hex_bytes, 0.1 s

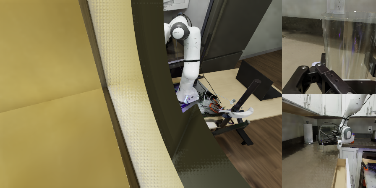R -140 778 823, -67 8 -73, -74 0 68, 68. Camera 1088, 0 71 71, 100 0 0

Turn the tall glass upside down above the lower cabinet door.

8007FD805800800800AE6
